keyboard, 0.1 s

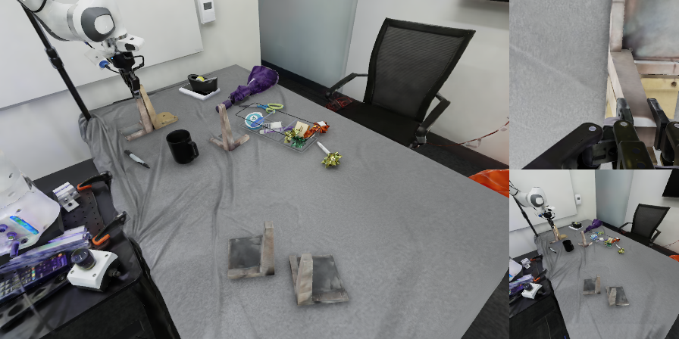R -489 437 938, -4 100 3, -64 -5 76, 19. Camera 611, -4 68 74, 100 6 0

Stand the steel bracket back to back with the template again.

> x18
